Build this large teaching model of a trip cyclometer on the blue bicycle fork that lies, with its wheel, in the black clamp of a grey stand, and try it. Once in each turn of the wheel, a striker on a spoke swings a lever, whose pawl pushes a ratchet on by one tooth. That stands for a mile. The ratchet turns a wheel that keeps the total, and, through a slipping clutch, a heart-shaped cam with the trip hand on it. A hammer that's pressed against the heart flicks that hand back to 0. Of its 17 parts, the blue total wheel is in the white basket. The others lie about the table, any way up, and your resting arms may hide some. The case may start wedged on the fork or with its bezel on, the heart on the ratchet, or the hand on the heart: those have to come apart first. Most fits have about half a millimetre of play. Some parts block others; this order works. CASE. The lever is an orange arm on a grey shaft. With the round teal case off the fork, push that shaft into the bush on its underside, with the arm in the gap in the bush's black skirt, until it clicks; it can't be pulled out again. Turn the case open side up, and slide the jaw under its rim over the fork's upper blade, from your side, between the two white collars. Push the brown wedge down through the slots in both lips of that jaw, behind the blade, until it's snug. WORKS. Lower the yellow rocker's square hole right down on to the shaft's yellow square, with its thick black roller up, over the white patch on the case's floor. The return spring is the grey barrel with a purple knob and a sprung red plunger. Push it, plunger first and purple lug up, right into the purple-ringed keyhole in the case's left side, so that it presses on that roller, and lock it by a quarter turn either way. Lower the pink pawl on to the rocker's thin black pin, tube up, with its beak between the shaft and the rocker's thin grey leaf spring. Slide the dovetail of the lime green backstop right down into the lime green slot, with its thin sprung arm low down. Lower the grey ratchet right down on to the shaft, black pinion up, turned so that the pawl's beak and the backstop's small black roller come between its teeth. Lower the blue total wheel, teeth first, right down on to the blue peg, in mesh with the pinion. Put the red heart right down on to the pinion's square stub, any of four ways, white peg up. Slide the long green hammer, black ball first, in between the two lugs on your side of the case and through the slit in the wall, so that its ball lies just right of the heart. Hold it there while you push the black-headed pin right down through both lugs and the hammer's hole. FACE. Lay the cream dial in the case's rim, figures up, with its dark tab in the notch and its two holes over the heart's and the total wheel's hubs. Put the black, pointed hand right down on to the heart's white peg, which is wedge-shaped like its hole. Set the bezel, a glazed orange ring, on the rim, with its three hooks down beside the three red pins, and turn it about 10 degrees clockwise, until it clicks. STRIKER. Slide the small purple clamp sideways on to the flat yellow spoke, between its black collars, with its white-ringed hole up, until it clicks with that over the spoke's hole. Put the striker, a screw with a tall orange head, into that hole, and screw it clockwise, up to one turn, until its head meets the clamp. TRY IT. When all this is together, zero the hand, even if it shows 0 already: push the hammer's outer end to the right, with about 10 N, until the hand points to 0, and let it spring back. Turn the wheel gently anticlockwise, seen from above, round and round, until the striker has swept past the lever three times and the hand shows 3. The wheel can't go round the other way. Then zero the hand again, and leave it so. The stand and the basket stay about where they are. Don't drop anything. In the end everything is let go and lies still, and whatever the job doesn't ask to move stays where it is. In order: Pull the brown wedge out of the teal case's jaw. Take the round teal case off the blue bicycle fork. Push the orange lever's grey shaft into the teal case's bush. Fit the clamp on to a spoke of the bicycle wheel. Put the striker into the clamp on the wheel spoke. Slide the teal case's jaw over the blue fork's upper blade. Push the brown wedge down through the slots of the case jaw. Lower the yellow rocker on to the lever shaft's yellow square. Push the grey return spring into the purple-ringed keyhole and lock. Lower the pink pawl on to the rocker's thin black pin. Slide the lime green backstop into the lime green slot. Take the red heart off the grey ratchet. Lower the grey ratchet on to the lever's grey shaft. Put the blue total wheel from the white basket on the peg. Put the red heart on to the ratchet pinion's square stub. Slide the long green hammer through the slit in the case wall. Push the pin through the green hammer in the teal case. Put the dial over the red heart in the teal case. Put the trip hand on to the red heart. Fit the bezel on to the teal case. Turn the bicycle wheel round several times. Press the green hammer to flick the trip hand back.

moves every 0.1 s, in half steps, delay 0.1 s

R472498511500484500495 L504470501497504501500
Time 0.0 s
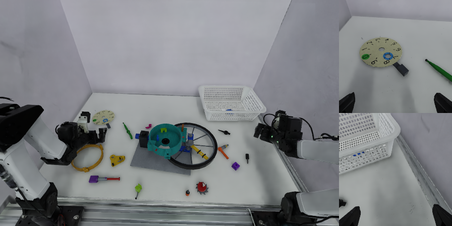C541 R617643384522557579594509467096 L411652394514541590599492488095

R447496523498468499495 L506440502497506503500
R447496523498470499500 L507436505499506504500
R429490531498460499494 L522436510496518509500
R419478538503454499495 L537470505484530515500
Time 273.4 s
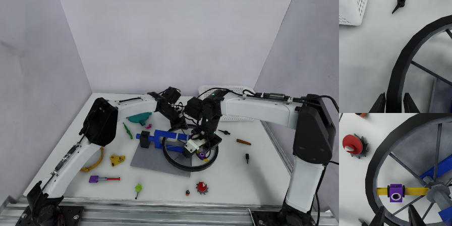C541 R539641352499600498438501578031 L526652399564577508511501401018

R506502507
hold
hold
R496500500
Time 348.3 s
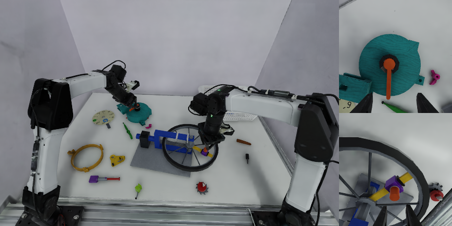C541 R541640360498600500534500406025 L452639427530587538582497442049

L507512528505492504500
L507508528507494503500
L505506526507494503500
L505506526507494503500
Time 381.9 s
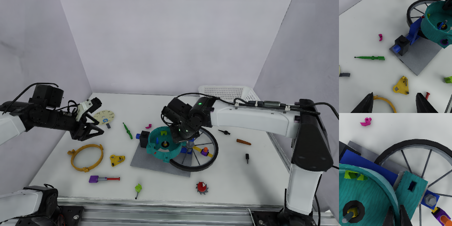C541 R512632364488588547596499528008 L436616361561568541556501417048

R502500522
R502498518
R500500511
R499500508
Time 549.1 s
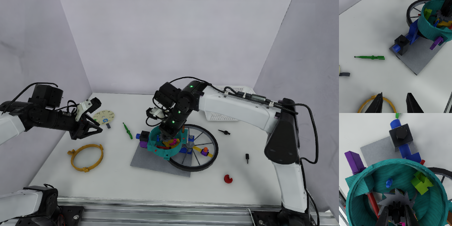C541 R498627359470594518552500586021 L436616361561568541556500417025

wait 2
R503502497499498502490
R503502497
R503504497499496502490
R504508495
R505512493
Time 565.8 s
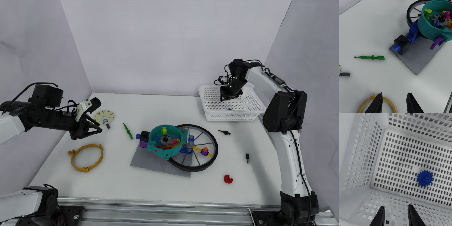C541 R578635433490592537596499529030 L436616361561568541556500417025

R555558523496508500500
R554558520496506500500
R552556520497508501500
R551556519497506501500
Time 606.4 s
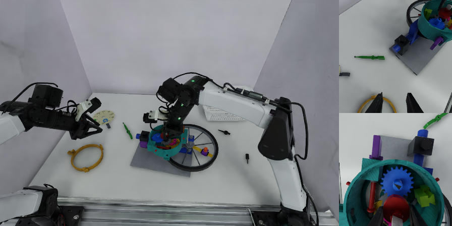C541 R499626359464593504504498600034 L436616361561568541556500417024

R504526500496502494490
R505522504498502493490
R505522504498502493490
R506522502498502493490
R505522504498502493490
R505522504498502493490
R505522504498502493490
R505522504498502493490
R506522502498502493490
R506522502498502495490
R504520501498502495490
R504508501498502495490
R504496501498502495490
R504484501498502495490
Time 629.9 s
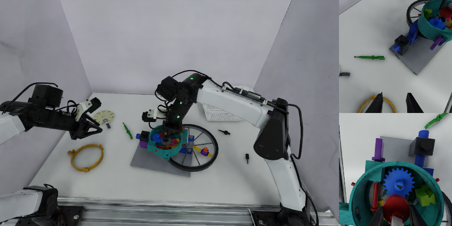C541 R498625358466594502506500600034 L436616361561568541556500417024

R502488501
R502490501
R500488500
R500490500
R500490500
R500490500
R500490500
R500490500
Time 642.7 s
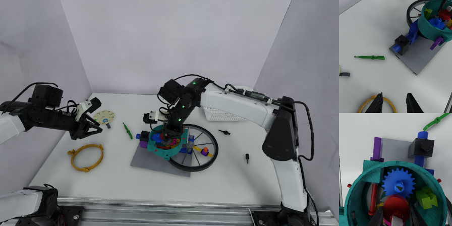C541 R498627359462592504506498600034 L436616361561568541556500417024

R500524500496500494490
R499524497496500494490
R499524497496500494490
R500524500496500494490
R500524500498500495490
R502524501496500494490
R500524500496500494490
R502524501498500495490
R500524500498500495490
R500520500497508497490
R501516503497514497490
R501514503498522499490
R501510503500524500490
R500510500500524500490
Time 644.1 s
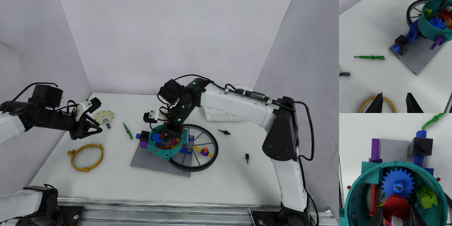C541 R498627359461592505511499599034 L436616361561568541556500417024

R500510500501522498490
R500510500501520496490
R500510500503520497490
R500510500503520497490
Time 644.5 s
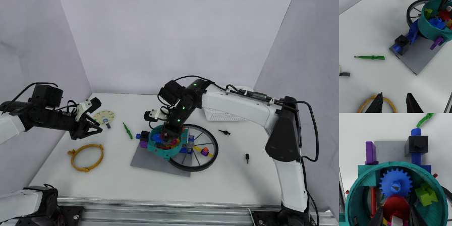C541 R498627359462592508520500598034 L436616361561568541556500417024

R500510500503520497490
R500514500503514497490
R500516500501510498490
R500520500501506498490
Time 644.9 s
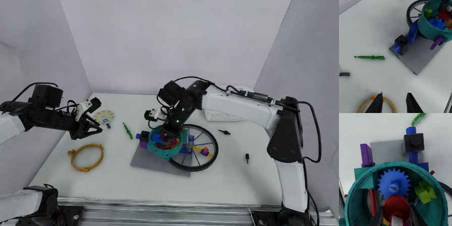C541 R498627359463592511528500596034 L436616361561568541556500417024

R500522500
R500522500
R500522500
R500522500
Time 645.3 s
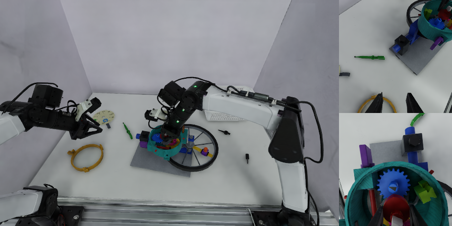C541 R498628359462592512529500596034 L436616361561568541556500417024

R497512501
hold
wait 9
R500502500500500500514
R500502500497500501510
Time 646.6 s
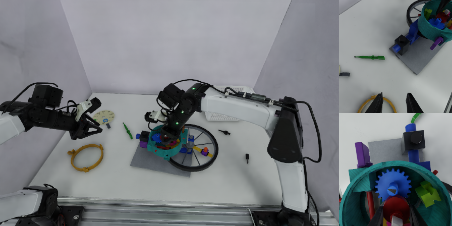C541 R498629359463592511529500596034 L436616361561568541556500417024

R507486498500500500510
R512462496
R522424493
R533398491
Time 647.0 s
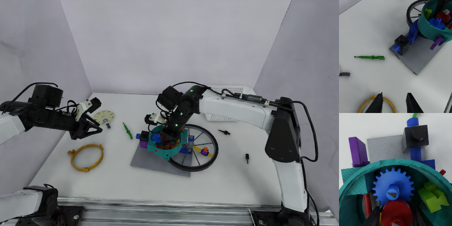C541 R498632359465593510529501596044 L436616361561568541556500417024

R531400490502500505500
R522404493505500508500
R517418496507500511500
R514426497507500511500
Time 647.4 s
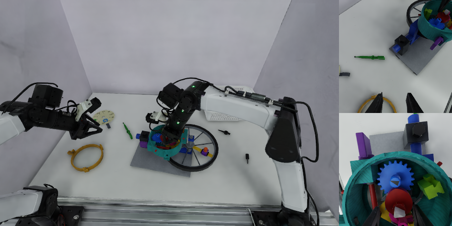C541 R500629357468594508529502596044 L436616361561568541556500417024

R511424500508500512500
R511424500508500512500
R508428501508500512500
R505442504507500511500
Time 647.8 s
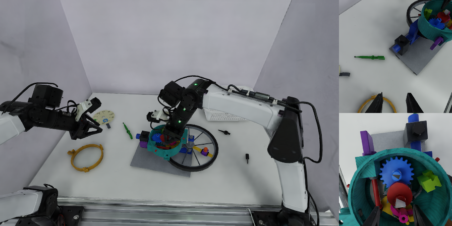C541 R502623357466593510529501596044 L436616361561568541556500417024

R503472503504500506500
hold
R498518499
R498518499
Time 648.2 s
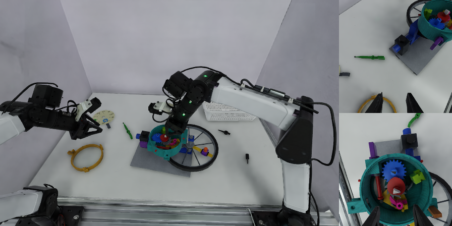C541 R502617357462592513530499595044 L436616361561568541556500417024

R498518499
R498518499
R498518499
R498518499
R498518499
R498516499
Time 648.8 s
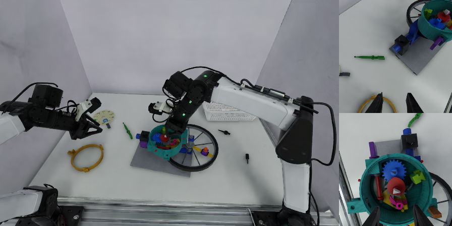C541 R502618357462592513530499595044 L436616361561568541556500417024

R498514499
R498508499
hold
hold
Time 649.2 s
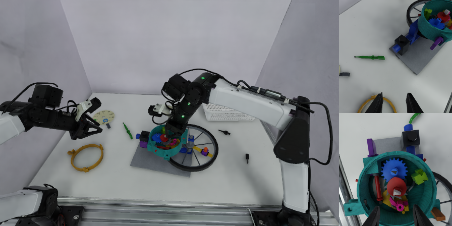C541 R502620357464593511530500596044 L436616361561568541556500417024

R497496501
R497496501
R497494501
R497496501
R497496501
R497496501
R498496499
hold
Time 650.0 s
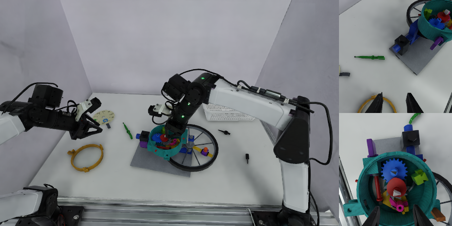C541 R502620357464592512530500596044 L436616361561568541556500417024

hold
R525488512500502504500 L502504507492494499500
R550482525499506508500 L503506514484488498500
R574472536498508512500 L505508521475482497500
R587452541502510518500 L505504527473476498500
R585436534506508524500 L507500526472476500500
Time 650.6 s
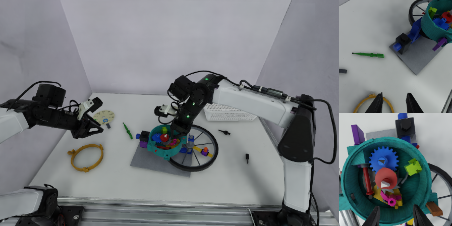C541 R510623361465593510533502594044 L436618363560570539559494420024

R579440523506506524500 L506502524472474500500
R577450516507504522500 L505506521470472501500
R580458515505506521500 L503510520470470501500
R581466511505506521500 L503510520470470501500
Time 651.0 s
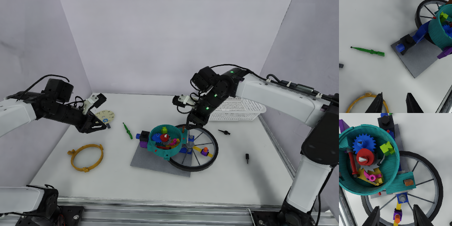C541 R523617366458590514539504592044 L437619367556575535567484428024

R583466506507506522500 L504512523471470502500
R583466501509504522500 L505512521471470504500
R580468498510504523500 L507512522471470504500
R579470494512504524500 L507512522473468505500
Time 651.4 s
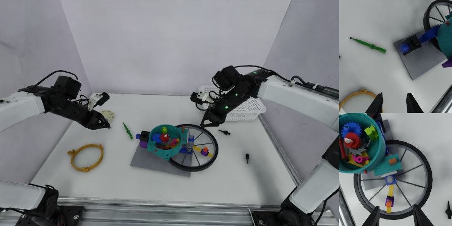C541 R538615368453587518545506589044 L438621371552580531575475439024

R579476489513506522500 L507514522473468505500
R577480484513504522500 L506516519474468507500
R576484480517506523500 L507516522474468507500
R574490474518506522500 L507518522474466507500
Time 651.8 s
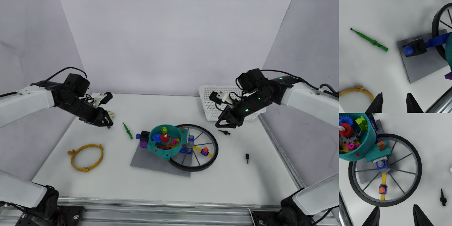C541 R552614366448582525550506586044 L440624374547584528583470453024

R573496472519506522500 L507518522476466508500
R567498470522504521500 L507520520475466510500
R564504466525506520500 L507520520477466510500
R561508463525504520500 L507520520477466510500
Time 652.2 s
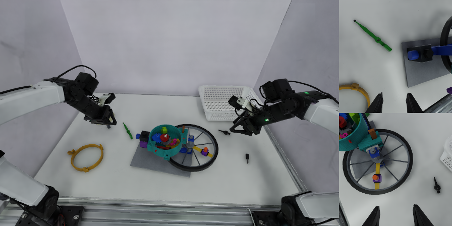C541 R566617362444575535557504582044 L441627378541588524589467468024

R535500475520500516500 L509528521476460512500
R511490489515496512500 L512532524474456514500
R489486500510492508500 L516538525472452517500
R487492501504492506500 L515540527473448520500
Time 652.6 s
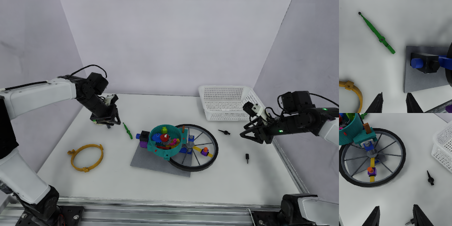C541 R573618359443569544560500580044 L444631381534592519594468486024

R490496498502494505500 L514544525475446521500
R491496496500494504500 L513546522476444523500
R493498497500496504500 L514548520480444525500
R494500498 L514548520482444525500
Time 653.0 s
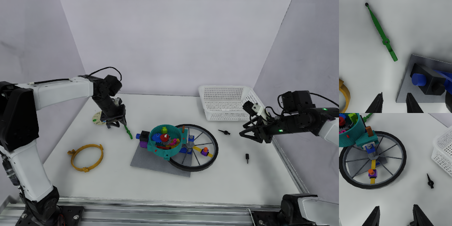C541 R573617359441568544559499581044 L448638386523596514596475511024

L513552516486444527500
L510550514488446525500
L503540510491456524500
L498534506495466519500
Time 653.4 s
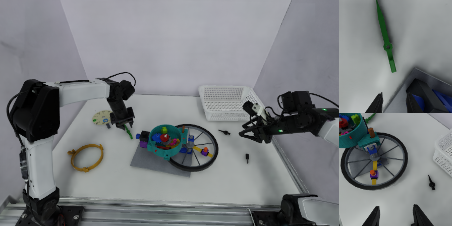C541 R572617359439567543558500582044 L453647389512599511593485534024

L492526503497474518500
L490524503499480515500
L492522503499484515500
L494520504500488513500
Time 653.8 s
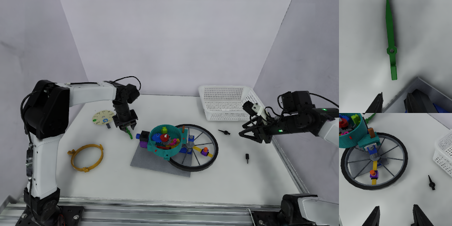C541 R572617359439567543558500582044 L453651389506599509589491544024

L495518507500490511500
L497516507502490511500
L499516508503490510500
L499512508503492510500
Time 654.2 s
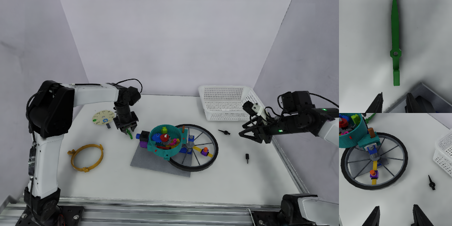C541 R572617359439567543558500582044 L452655389503600507587494548024

L499506508503496508500
L499502508503498508500
L500498506503498508500
L498498506503498508500
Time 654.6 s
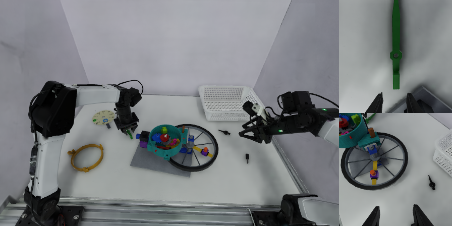C541 R572617359439567543558500582044 L453656390502600507586494550024

L496500505503498508500
L496502500502498507500
L496502499
hold
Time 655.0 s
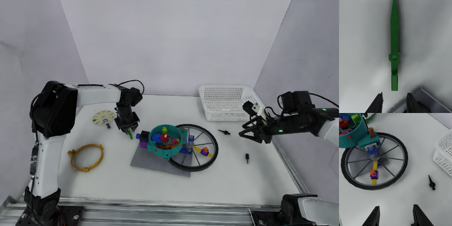C541 R572617359439567543558500582044 L453656391500600509586496550024

hold
hold
hold
hold
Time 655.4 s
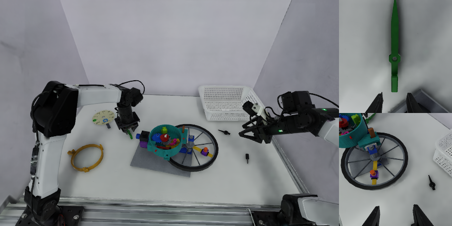C541 R572617359439567543558500582044 L453656391499600509586496551024

L500510500
L500520500
L500530500
L498538499
L498534499
L497530497
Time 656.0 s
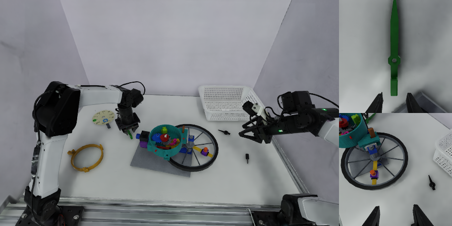C541 R572617359439567543558500582044 L453658391499600509586496551024

L497524497
L497520497
L495524496
L493526495
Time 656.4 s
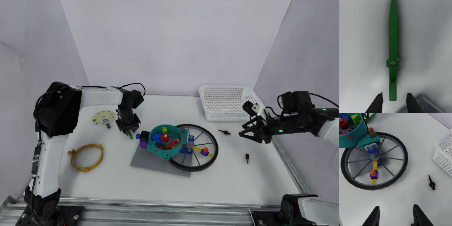C541 R572617359439567543558500582044 L453659392499600509586496551024

L493528495
L493528495
L493528497
L493530497
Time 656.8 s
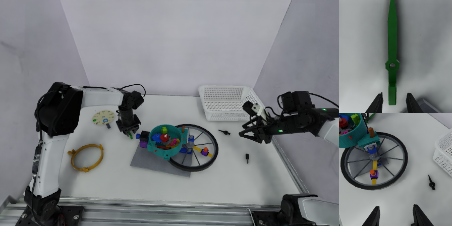C541 R572617359440567543558500582044 L453661392499600509586496551024

L493530497
L491530496
L491528496
L491528496
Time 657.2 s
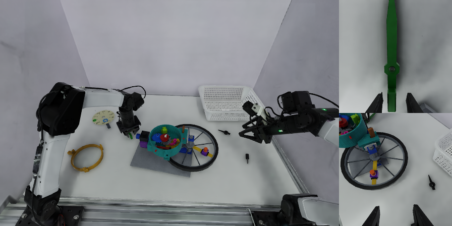C541 R572617359440567543558500582044 L453663392499600509586496551024

L490524498
L489522496
L489518496
L489516494
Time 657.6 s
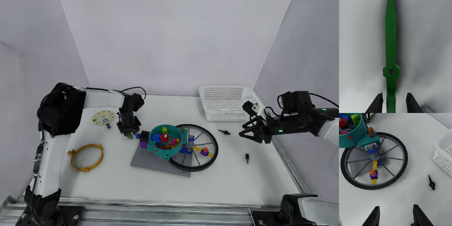C541 R572617359440567543558500582044 L453664392499600509586496551024

L491516495
L491516496
L493512495
L496508499
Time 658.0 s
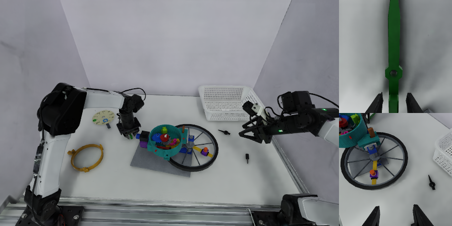C541 R572617359440567543558500582044 L453665391499600509586497551024

L497504501
hold
hold
hold
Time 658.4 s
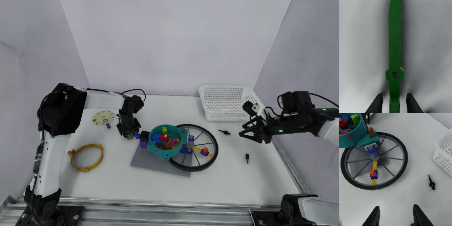C541 R572617359440567543558500582044 L453666391499600509586496551024

hold
L498500499500500500476
L499500497500500500476
L501500498500500500487
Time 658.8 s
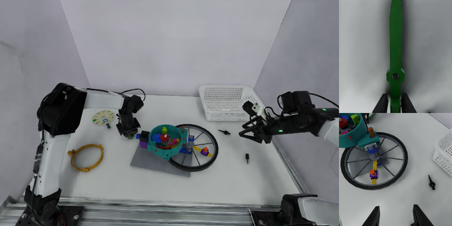C541 R572617359440567543558500582044 L452666391499600509586496551011

L501500498500500500492
L501500498500500500492
L501500498500500500492
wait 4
L503462497
L503424497
L506378500
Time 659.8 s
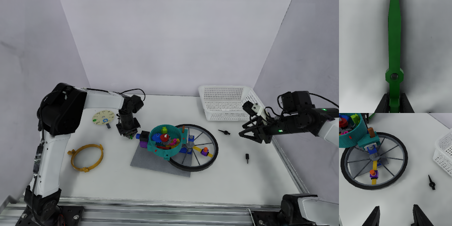C541 R572617359440567543558500582044 L452666391498600509586497551009

L511336511
L510354512505500498492
L509352488503502497492
L504358461500504500492
